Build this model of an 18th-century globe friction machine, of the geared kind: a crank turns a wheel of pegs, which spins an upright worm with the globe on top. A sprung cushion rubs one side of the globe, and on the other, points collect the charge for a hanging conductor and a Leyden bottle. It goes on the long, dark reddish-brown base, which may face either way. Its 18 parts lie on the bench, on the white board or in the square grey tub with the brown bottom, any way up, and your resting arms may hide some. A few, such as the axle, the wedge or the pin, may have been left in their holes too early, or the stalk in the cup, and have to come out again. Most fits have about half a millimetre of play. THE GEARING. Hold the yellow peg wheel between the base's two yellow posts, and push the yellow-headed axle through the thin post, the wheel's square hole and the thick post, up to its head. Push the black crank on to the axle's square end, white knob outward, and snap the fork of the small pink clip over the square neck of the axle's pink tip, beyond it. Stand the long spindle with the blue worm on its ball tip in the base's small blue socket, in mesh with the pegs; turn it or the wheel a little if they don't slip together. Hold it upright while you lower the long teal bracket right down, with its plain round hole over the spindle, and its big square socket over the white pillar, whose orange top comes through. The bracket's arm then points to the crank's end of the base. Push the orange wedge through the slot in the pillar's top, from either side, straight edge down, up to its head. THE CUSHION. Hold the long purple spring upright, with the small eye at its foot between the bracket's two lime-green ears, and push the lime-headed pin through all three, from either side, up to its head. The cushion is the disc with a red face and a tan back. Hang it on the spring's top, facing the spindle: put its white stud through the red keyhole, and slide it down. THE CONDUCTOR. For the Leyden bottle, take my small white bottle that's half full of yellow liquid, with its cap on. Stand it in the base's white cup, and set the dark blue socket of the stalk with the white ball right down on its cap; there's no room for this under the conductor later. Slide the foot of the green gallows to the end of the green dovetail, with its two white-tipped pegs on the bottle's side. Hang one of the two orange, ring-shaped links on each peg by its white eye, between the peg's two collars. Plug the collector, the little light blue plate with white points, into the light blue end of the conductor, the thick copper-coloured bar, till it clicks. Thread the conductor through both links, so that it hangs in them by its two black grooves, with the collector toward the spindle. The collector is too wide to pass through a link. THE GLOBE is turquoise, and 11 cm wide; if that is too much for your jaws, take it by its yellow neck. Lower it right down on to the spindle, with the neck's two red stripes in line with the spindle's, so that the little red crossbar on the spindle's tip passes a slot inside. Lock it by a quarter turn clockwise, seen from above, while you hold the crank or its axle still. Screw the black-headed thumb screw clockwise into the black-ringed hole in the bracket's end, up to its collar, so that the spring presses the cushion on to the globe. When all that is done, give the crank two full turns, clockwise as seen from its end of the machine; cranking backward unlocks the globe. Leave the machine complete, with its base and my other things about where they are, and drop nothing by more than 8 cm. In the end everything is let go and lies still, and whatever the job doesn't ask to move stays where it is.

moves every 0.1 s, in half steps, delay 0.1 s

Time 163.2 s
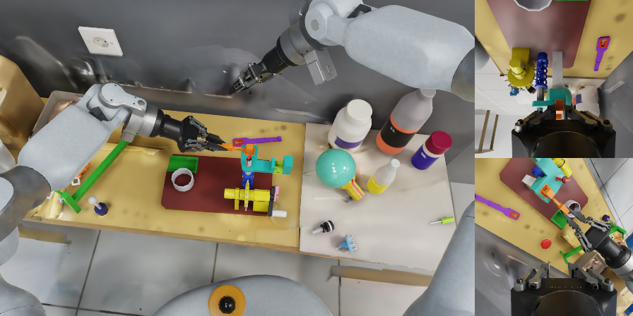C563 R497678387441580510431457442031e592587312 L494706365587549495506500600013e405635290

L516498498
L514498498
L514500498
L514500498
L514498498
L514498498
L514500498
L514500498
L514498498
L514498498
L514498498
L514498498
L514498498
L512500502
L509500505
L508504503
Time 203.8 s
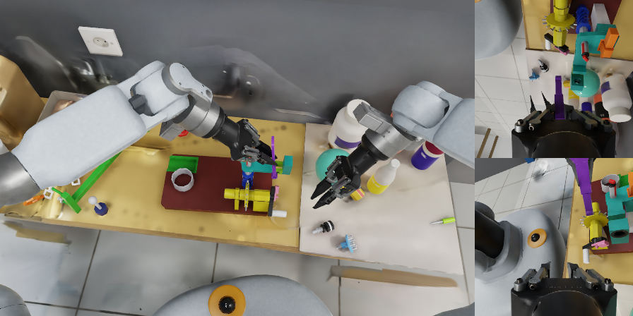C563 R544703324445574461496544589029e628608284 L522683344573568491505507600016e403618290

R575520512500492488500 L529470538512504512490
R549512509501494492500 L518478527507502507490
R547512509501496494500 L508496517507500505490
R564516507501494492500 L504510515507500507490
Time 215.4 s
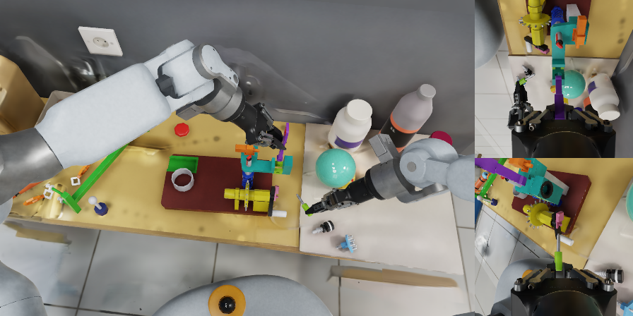C563 R539715324436576494573563526013e629595275 L527681352565576497507497600016e413611295

R449488503505534509490
R451486505507534511490
R458490508507536511490
R463490507507534511490e505510495
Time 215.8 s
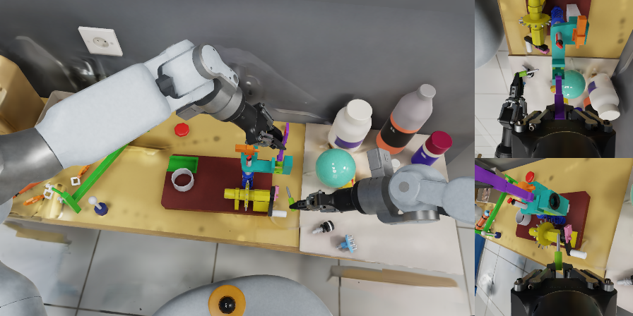C563 R530713327433572516574567510013e631596271 L527681352565576497507497600016e413611295

R476494501503520506490e495494509
R484502496501516504490
R484500510505524507490
R486500500503516508490
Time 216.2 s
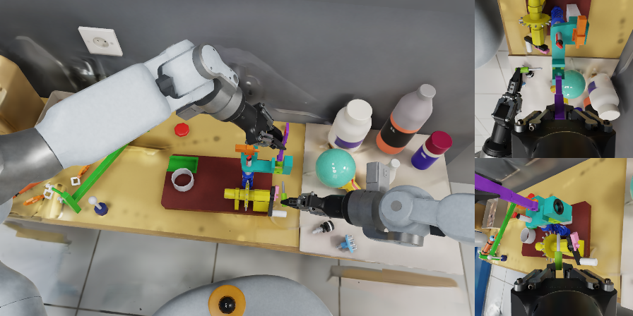C563 R525711329433567532571570499013e632598271 L527681352565576497507497600016e413611295

R488502500499506504490e491496519
R495506509500504500490e489492525
R493506507
R497506510500502500490
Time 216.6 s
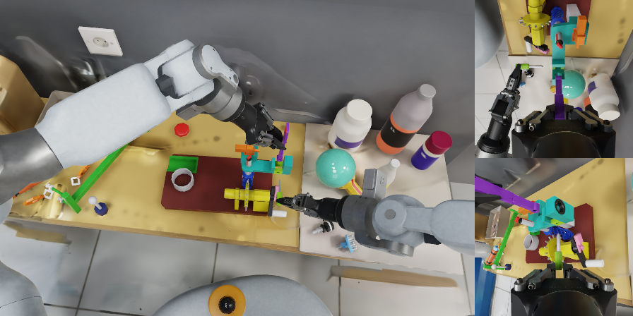C563 R523711330433565536569573496013e632600272 L527681352565576497507497600016e413611295

R496502514
R498504512502504500490
R498504512
R499504506
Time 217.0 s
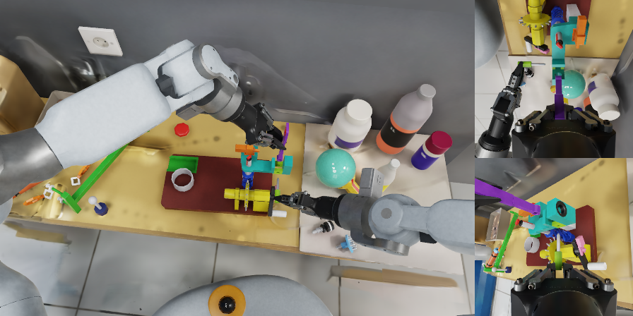C563 R521712331433565537568573495013e633603273 L527681352565576497507497600016e413611295

R501502506e508518489
R503502505e508516487
R501500506
R503500505
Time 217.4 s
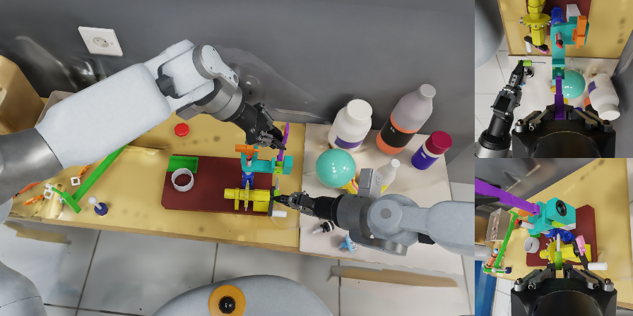C563 R521712332433565537568573495013e633605272 L527681352565576497507497600016e413611295

R503502505
R504502503
hold
hold
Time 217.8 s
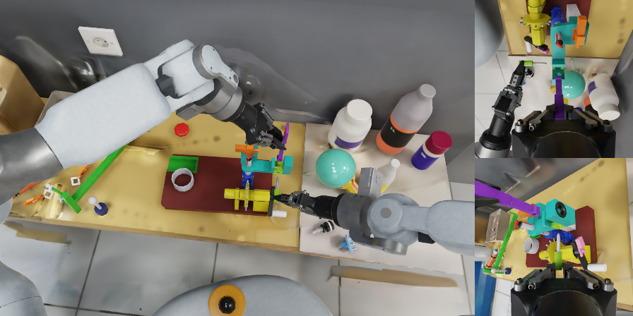C563 R521712332434565538568573495013e633605272 L527681352565576497507497600016e413611295

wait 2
R501500510 L500510502
R501500518 L500522502
R500500514 L500528502
Re505514493 L500526500
Re508518487 L500520502
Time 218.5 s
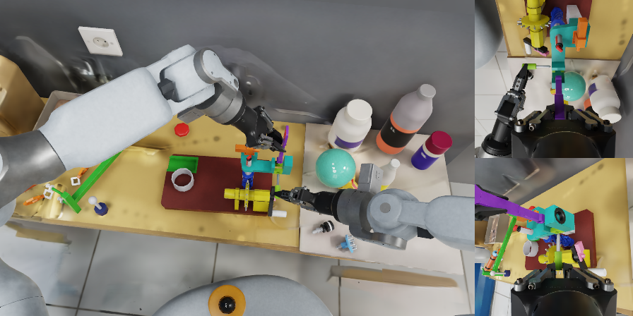C563 R522712335434565538569573495012e633606273 L527685352565576497507497600016e413613295

L498512502
L498510502
L500510502
L498514502
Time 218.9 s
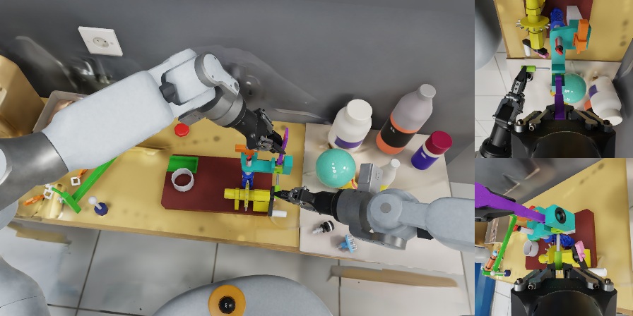C563 R522712335434565538568573495012e634608271 L527687352565576497507497600016e413614295

Re506514489 L498514502
Re508516487 L498514502
L500510502
L500506502
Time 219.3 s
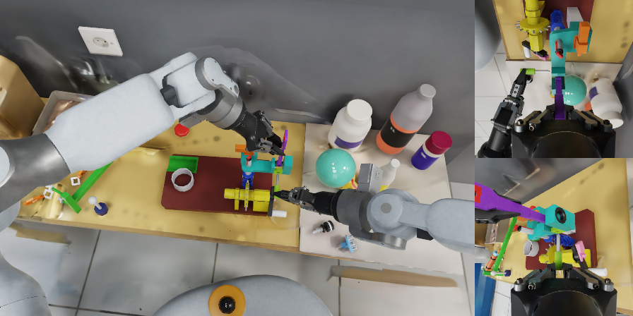C563 R522712335434565538568573495012e635609270 L527689352565576497507497600016e413615296

Le494510497
hold
hold
hold
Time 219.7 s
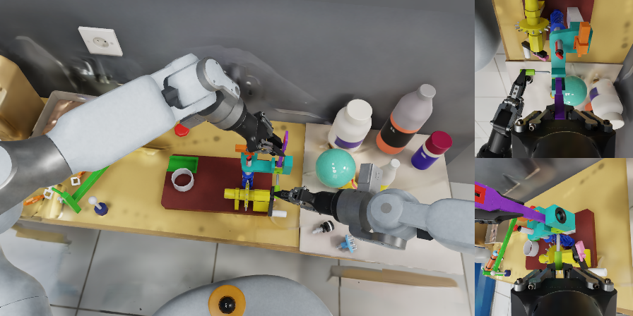C563 R522712335434565538568573495012e635609270 L528690352565576497508497600016e413616296

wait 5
L498502500500498500490
hold
L501506496
L502508498
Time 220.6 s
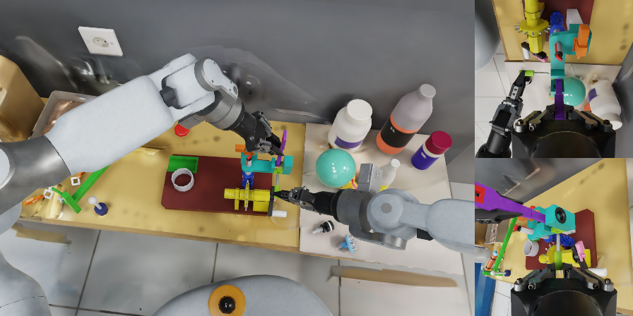C563 R522712335434565538568573495013e635609270 L527690353565576498506497600016e413617295

L500510498
L500512500
L500516500
L498520500
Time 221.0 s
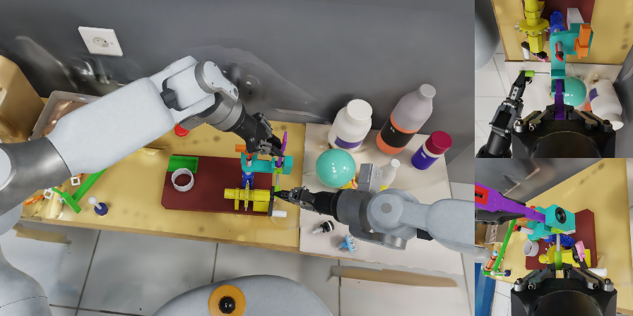C563 R522712335434565538568573495013e635609270 L527691352566575498507497600016e413617295

L496524499
L496530501
L494530501
L490528501
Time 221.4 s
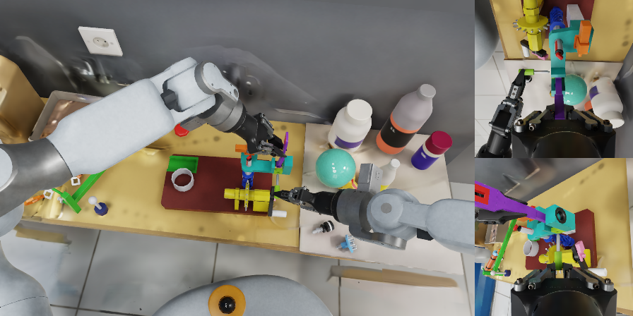C563 R522712335434565538568573495013e635609270 L529691352567574497508497600016e413618295

L488528502
L488528502
L488528500
L488528500
L488528502
L488528502
L488528502
L488528502499496504490
L488528502
L488528502499496506490
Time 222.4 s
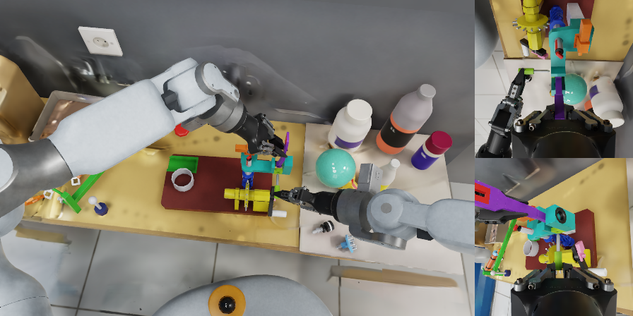C563 R522712335434565538568573495013e635609270 L529691352567574498507496600016e413618296

L486528502499498506490
L486528502499498506490
L490522501
L492516501499498504490
L494510501
L496504501500498500490
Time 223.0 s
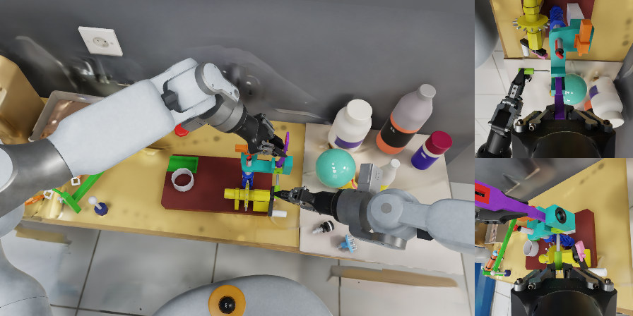C563 R522712335434565538568573495013e635609270 L529691352567574498507497600016e413618295

L498498500
L500492498
L502494498
L502496500
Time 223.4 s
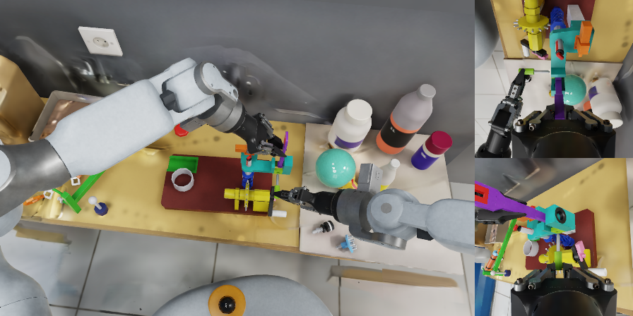C563 R522712335434565538568573495013e635609270 L528690352567574498506497600016e412618295

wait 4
L496496499
L492496501499500504490
L492498501
L496500501
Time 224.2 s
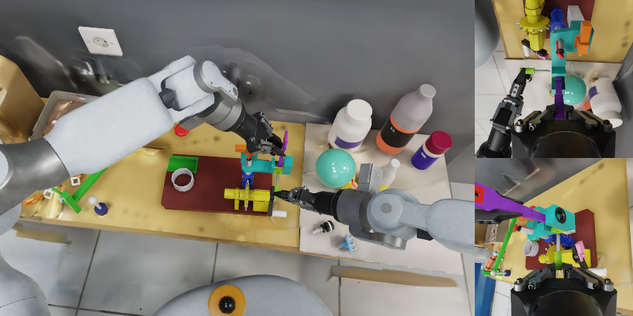C563 R522712335434565538568573495013e635609270 L528689352566575498506497600016e412617295

L498504500
L498504500
L498504500
L498504500
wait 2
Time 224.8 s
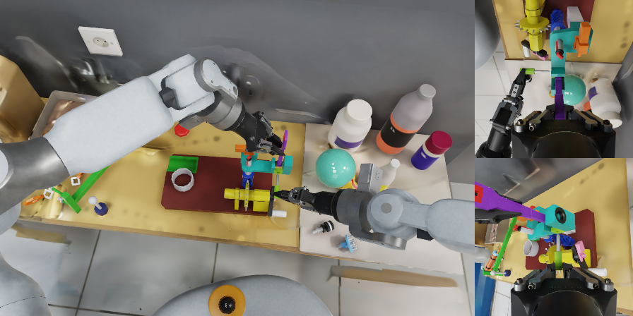C563 R522712335434565538568573495013e635609270 L527689352566575498506497600016e412617295

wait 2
L498502500
hold
L500504498
L500508498
L500512498
L500514498
L500514498
L498518500
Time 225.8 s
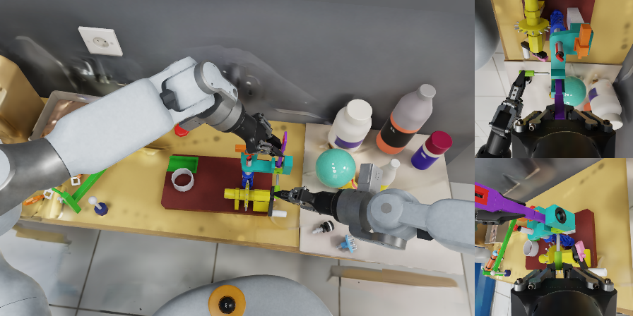C563 R522712335434565538568573495013e635609270 L527691352566575498506497600016e412618295

L498520500
L496524499
L494530499
L492532499
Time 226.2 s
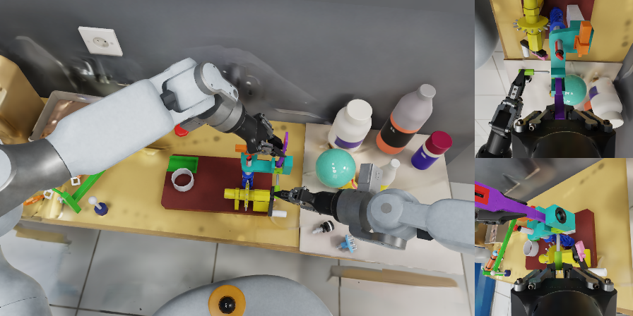C563 R522712335434565538568573495013e635609270 L528691352567574498507496600016e412618295

L490530501
L490530501499498506490
L488530500499498506490
L488530500499498506490
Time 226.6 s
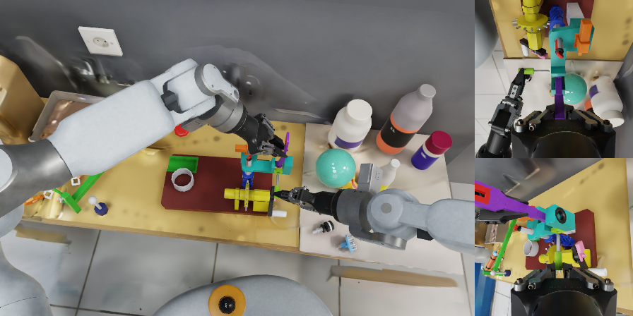C563 R522712335434565538568573495013e635609270 L529691352567574498507496600016e413618295

L486530502499498506490
L486530502499498506490
L486530500499498506490
L486530502499498506490
L486530502499498506490
L486530502499498506490
L484530502499498506490
L484530502499498506490
L484530502499498506490
L484522500501498506490
L484516498503498506490
L484510498503498505490
L486504496504498503490
